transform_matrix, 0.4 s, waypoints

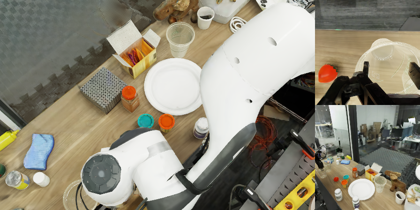R 442 389 109, 0 -3 -100, -1 100 -3, 58. Camera 289 415 989, 29 -29 -91, -71 -71 0
matrix: -1.000 -0.009 -0.001 0.442 -0.008 0.999 -0.035 0.389 0.001 -0.035 -0.999 0.109; gripper: 0.058

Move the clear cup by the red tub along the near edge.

matrix: -1.000 -0.005 0.004 0.446 -0.005 1.000 -0.008 0.396 -0.004 -0.008 -1.000 0.094
